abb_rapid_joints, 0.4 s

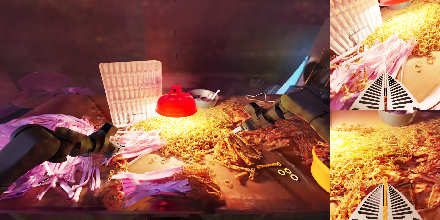R joints -38 -51 -15 -86 29 -72 30, 515 -412 104, 54 15 -83, 27 -96 0, 8. L joints 79 50 -6 -137 -46 71 0, 380 243 113, 66 -22 -72, -49 -86 -18, 3. Base. Camera -121 25 625, 86 0 -50, 0 -100 0
T_ROB_R: MoveAbsJ [-37.9,-51.0,-14.7,-85.5,28.6,-71.7,29.8], vmax, fine, tool0;
T_ROB_R: g_MoveTo 8.4;
T_ROB_L: MoveAbsJ [78.9,50.5,-6.2,-136.5,-46.4,71.3,-0.3], vmax, fine, tool0;
T_ROB_L: g_MoveTo 3.4;
Set_base [0.0,0.0,0.0];

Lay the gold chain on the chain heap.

T_ROB_R: MoveAbsJ [-36.4,-48.0,-17.3,-77.7,26.6,-66.0,29.0], vmax, fine, tool0;
T_ROB_R: g_MoveTo 30.3;
T_ROB_L: MoveAbsJ [80.2,53.3,-4.5,-134.6,-48.4,66.6,2.2], vmax, fine, tool0;
T_ROB_L: g_MoveTo 25.6;
Set_base [0.0,-0.1,0.0];
